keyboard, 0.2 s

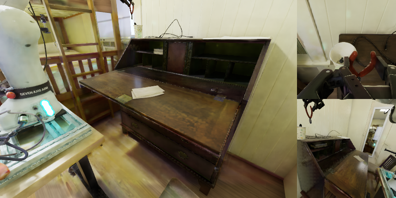R -143 -224 1245, 52 62 59, 76 -2 -65, 48. Camera 282, -1 47 88, 100 2 0

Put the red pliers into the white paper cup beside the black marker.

> d10 f3 w22 i3 e4 l3 x41
